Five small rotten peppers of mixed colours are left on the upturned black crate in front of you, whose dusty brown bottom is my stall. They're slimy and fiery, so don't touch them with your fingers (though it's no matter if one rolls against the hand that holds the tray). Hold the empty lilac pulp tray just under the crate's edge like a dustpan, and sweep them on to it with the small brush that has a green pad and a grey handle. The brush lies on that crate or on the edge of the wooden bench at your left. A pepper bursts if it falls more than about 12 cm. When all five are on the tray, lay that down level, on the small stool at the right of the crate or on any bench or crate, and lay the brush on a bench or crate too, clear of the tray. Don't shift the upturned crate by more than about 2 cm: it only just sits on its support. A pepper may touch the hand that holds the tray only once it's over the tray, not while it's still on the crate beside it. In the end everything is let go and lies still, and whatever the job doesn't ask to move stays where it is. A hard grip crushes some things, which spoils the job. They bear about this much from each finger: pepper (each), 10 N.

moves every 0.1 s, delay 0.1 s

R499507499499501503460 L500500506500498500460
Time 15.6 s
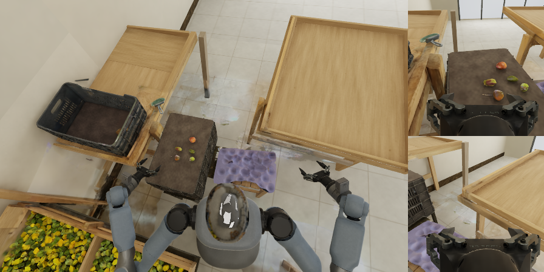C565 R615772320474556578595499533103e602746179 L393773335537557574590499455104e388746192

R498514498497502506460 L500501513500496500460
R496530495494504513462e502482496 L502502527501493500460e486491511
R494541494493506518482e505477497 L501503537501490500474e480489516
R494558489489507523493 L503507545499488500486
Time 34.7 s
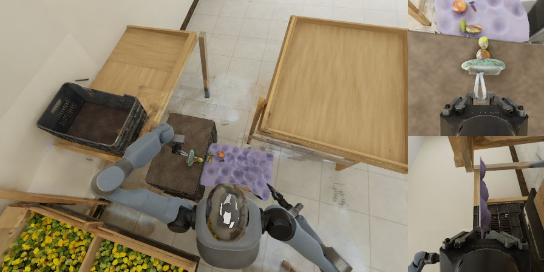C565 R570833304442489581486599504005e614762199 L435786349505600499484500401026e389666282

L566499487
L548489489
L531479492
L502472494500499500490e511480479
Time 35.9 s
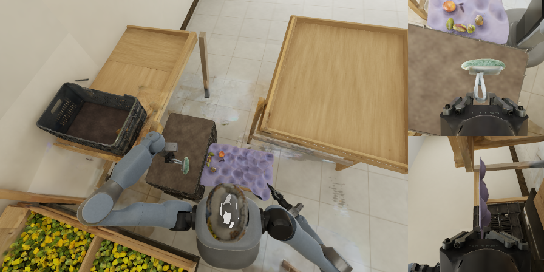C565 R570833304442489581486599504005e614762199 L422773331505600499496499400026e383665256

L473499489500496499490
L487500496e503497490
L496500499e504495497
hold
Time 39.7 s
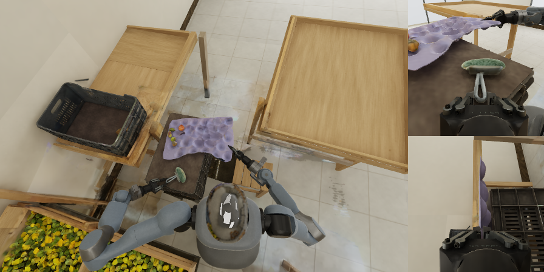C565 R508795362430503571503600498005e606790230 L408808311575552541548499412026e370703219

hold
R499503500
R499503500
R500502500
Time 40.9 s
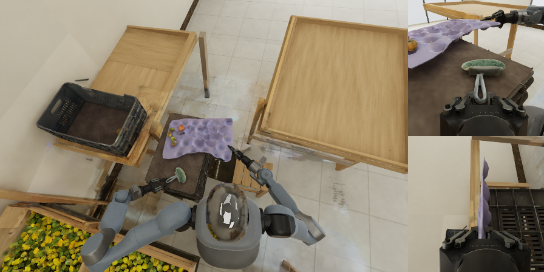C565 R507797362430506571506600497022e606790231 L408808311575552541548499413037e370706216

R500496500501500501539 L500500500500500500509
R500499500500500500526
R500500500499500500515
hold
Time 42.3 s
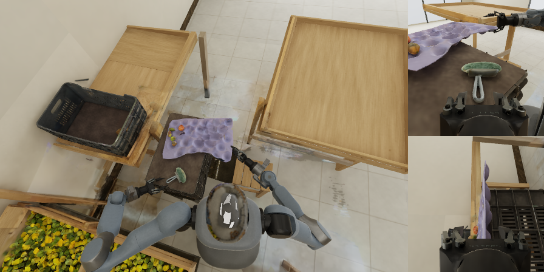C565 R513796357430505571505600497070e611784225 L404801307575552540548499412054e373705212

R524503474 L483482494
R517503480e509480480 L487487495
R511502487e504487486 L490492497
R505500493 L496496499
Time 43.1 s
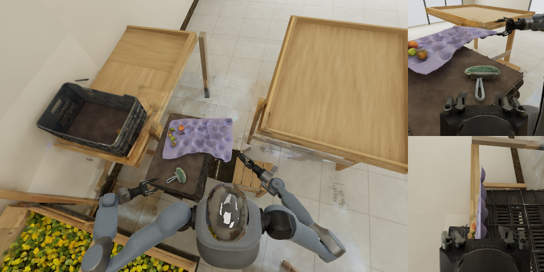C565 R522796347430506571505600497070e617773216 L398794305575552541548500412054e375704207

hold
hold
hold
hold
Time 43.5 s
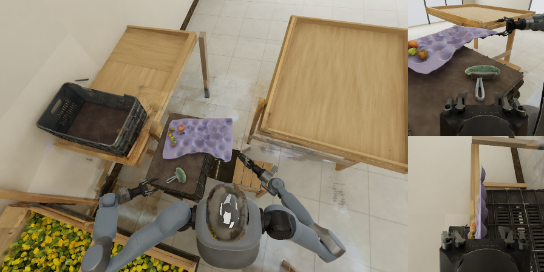C565 R522796347430506571505600497070e617773216 L398794305575552541549499413054e375704207

hold
hold
hold
hold
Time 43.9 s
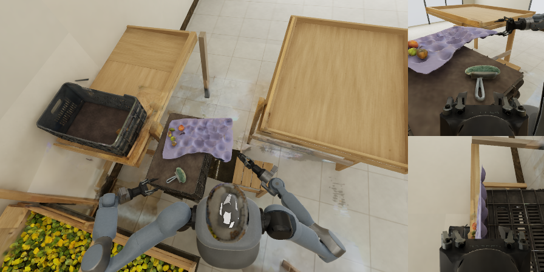C565 R522796347430506571505600497070e617773216 L398794305575552541548499413054e375704208

hold
hold
hold
hold
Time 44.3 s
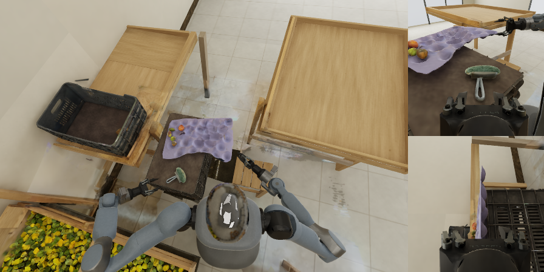C565 R522796347430506571505600497070e617773216 L398794305575552541548499413054e375704208

done
